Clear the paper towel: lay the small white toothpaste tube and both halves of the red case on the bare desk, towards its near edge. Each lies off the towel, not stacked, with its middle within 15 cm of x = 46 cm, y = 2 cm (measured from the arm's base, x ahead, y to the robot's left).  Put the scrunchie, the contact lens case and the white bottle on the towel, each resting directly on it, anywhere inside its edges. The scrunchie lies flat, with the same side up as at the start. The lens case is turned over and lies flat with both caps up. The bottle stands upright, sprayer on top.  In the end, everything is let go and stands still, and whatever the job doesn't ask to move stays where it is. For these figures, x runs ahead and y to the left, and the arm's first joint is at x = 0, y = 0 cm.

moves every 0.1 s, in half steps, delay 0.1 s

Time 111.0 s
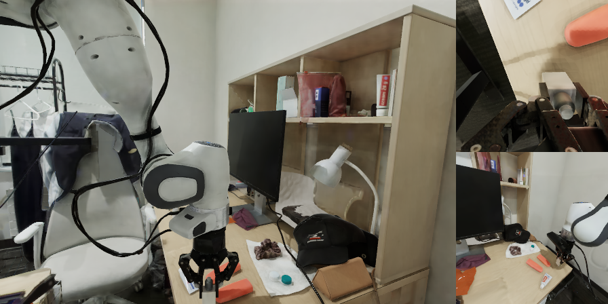C507 R491596363500600501600500510031e421444333

R494496493
R497500495
R499500496
hold
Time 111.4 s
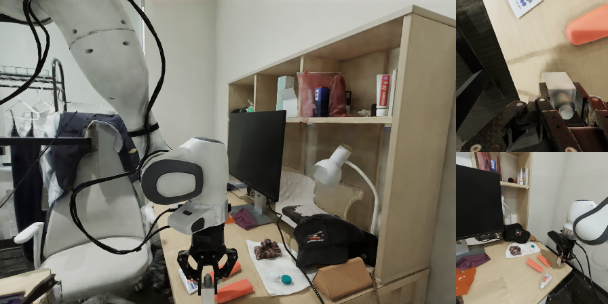C507 R490595363500600501599500510031e419443332

hold
hold
hold
R504498501
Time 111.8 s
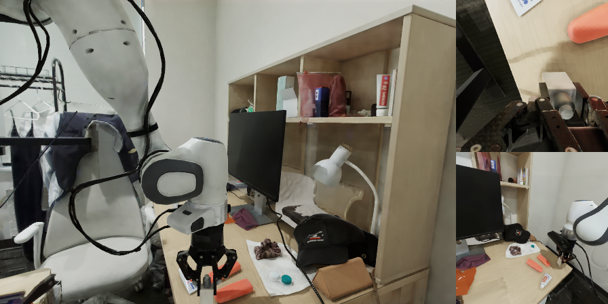C507 R490595362500600500600500510031e419443332

R504498501
hold
hold
hold
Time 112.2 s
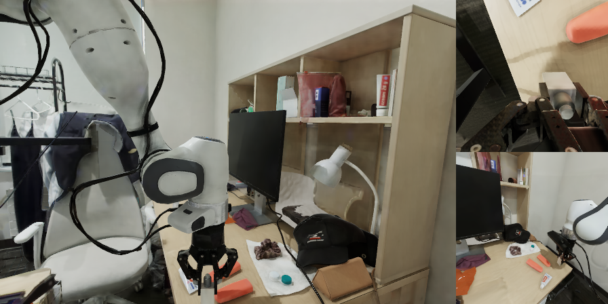C507 R490594363500600500600500510031e419443332

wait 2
R522482522
R543462543
R562456561
R570460570
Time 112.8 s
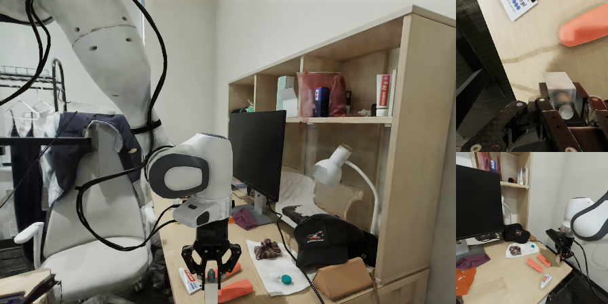C507 R493591365500600500600500510031e419443332

R570470570
R572484569
R574496571
R577502572
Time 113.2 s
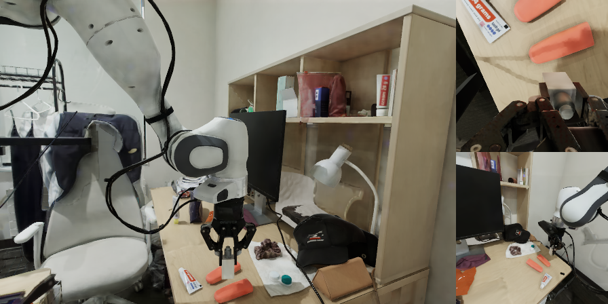C507 R503583375500600500600500510031e420444334

R577504574
R578504576
R578502576
R580502578
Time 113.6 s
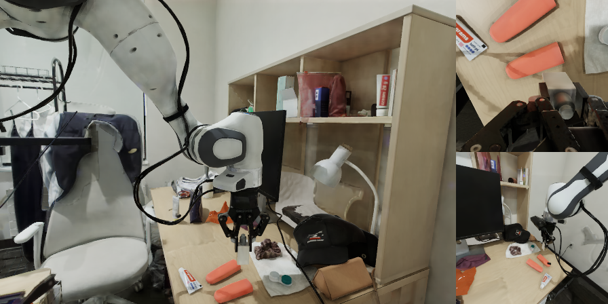C507 R514580386500600500600500510031e426449339

R580502578
R580502580
R580516580
R581528582
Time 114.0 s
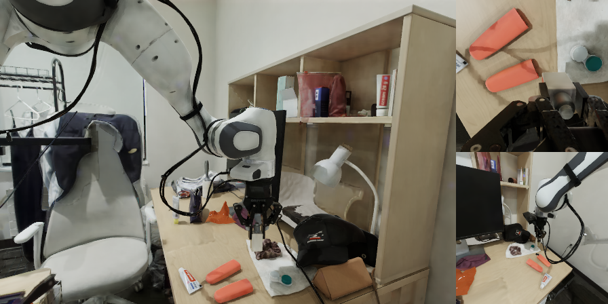C507 R523576394500600499600500510031e431454343

R580540580
R570568570
R559592558
R546606547
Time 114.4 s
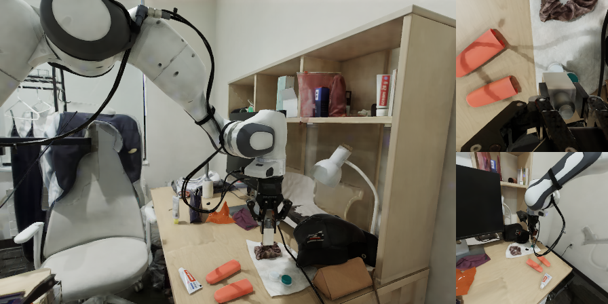C507 R532579403501600499600500510031e437463349

R533606533
R523594527
R518578523
R517560521506500499490
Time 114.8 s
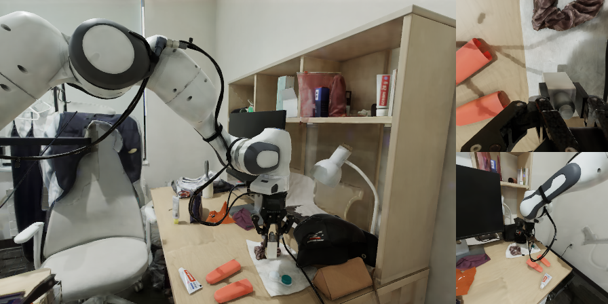C507 R535591406499600497599502510031e443473353

R515552519508500498490
R513546520508500498490
R510544518508500498490
R510544518508500498490
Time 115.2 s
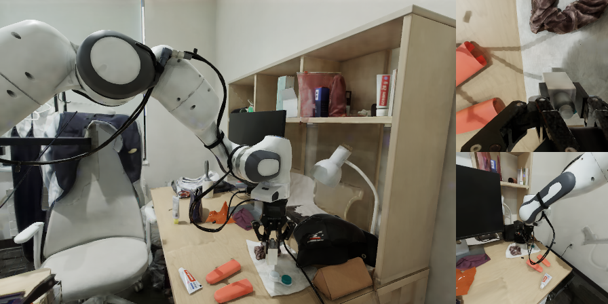C507 R536596406499600497599502510031e445476354

R510540518508500498490
R510540518508500498490
R510540516508500498490
R508540517508500498490
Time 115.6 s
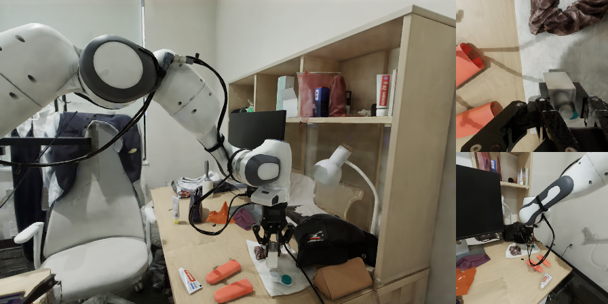C507 R536599406499600497599501510031e445477354

R508534517508500498490
R508530517508500498490
R508526517508500498490
R508524517508500498490
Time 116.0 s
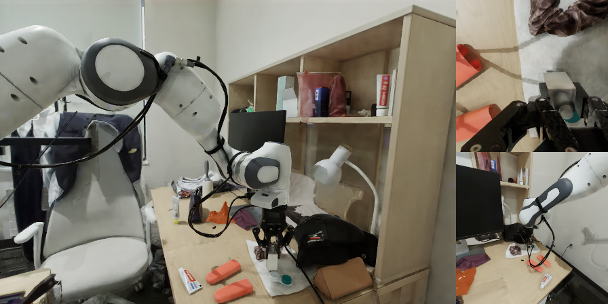C507 R536600406499600497599501510031e446478355

R508524517508500498490
R508524517506500499490
R505522513506502501490
R504516509
R503508505
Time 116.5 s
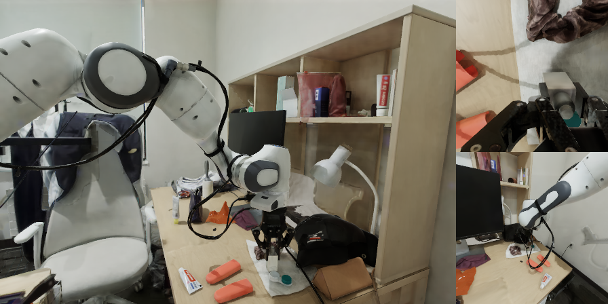C507 R537602408500600498599500510031e446480355

R503502503
R502504501
hold
hold
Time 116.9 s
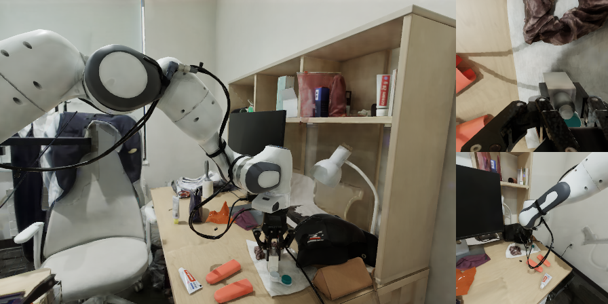C507 R537603408500600500600500509031e447480354

hold
hold
R498502500500498500525
R498502500500498500525
R498500500500498500525
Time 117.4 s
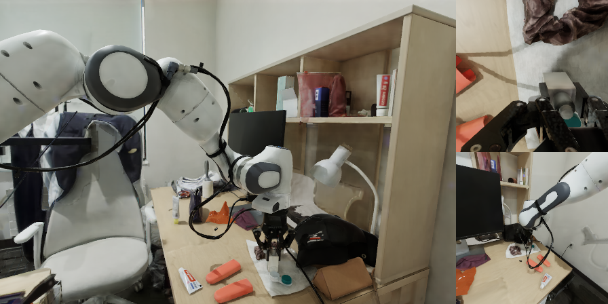C507 R537603408500600500600500509035e447481354

R498498499500498500517
R498472499500498500507
R497446497
R492410494
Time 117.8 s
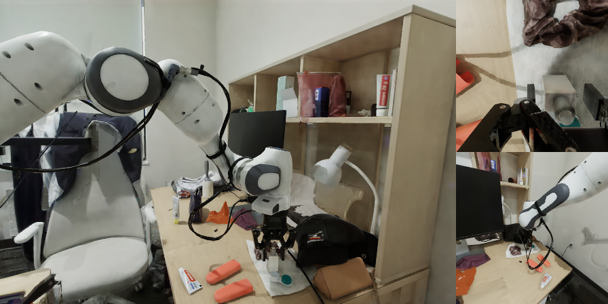C507 R538604409500600501600500510056e447481354

R483380488
R468358479
R456348469495500505500
R453388466495500505500
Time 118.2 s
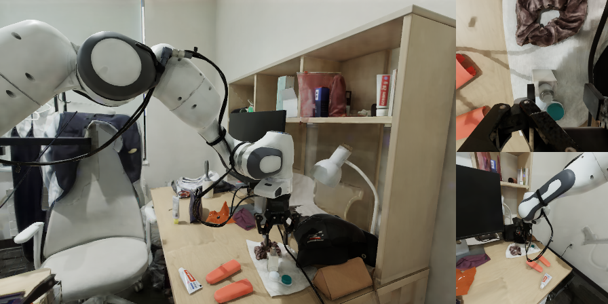C507 R540589411502600502599498510056e444475353

R455430465495500505500
R460470468493500506500
R464492471493502506500
R471496474493502506500
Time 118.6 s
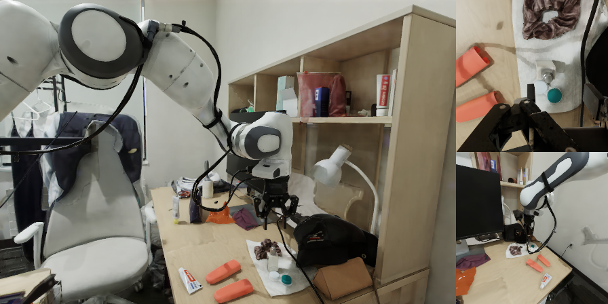C507 R537579409502600503599498510056e441468350

R474492477495502505500
R479488480
R487486487
R492488492
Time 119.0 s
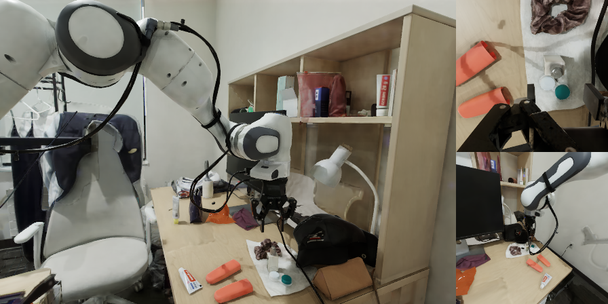C507 R535579407500600501600500510056e440467350

R495494497
hold
R501504504
R503506503
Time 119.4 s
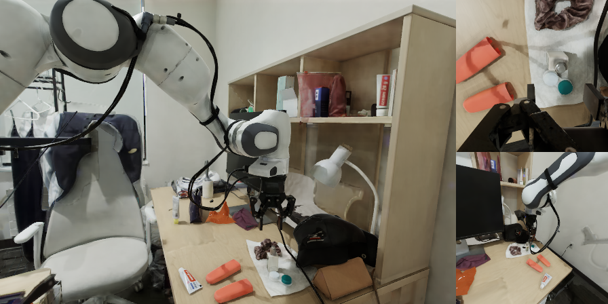C507 R533577406499600500599501510056e439465349

R505504503
R505504503
R505504503
R505504505
R505504505
R505504505
R505504505
R505502505
R505502505
R507500504
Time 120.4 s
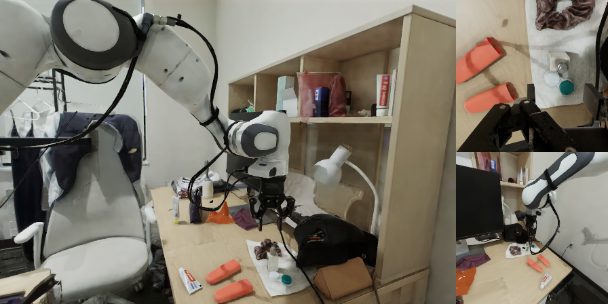C507 R533578406499600500600501509056e439465350

R507500503
R505500503
hold
hold
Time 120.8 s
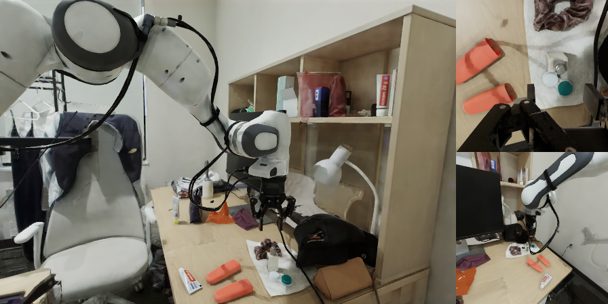C507 R534578406499600500600501509056e439465350

hold
hold
hold
hold
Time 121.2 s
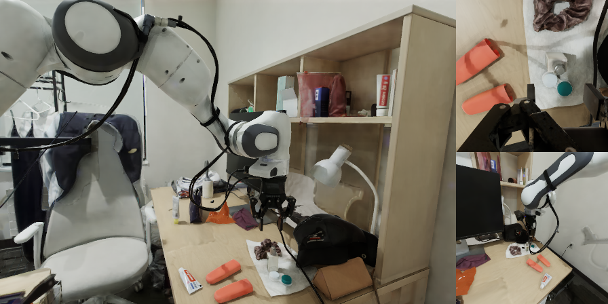C507 R534578406499600500600501509056e439466350

hold
hold
hold
hold
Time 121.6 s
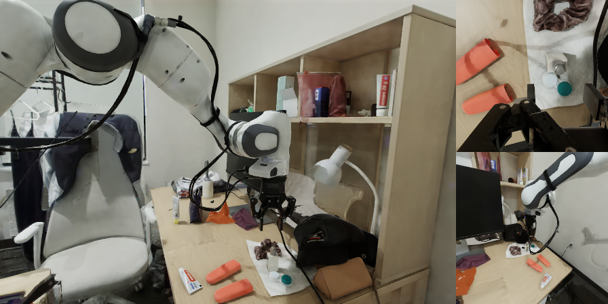C507 R534578406499600500600501509056e439466350

hold
hold
hold
hold
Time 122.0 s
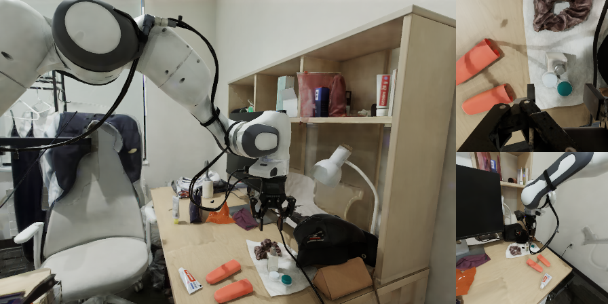C507 R534578406499600500600501509056e439466350

done
